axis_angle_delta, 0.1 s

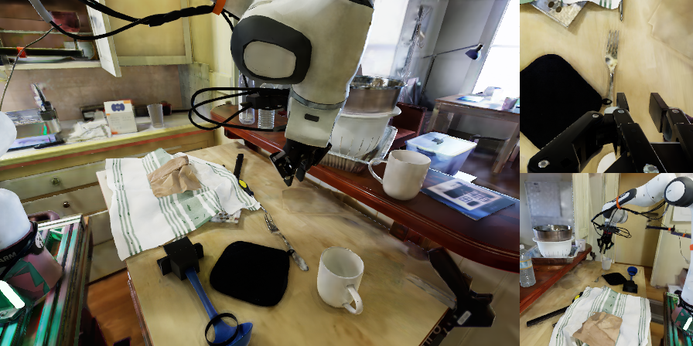R 580 -178 217, 11 35 -93, 99 3 13, 28. Camera 291 -580 483, 40 79 -47, 90 -44 3

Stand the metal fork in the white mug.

position: 0.1 -1.7 -4.6; rotation: 0.44 0.84 -0.32 4.3; gripper: 2.7
